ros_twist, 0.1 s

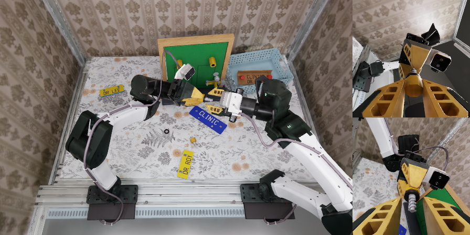R 214 -67 364, 37 91 -16, 80 -23 56, 29. L 225 -34 359, -37 -92 14, -20 23 95, 23. Camera -181 22 950, 49 3 -87, 0 -100 -3

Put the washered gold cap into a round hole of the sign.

right_twist: {linear: {x: 0.004, y: -0.023, z: -0.014}, angular: {x: -0.01, y: 0.04, z: -0.03}}
right_gripper: {position: 0.034}
left_twist: {linear: {x: -0.005, y: 0.002, z: 0.004}, angular: {x: 0.00, y: -0.06, z: -0.02}}
left_gripper: {position: 0.000}
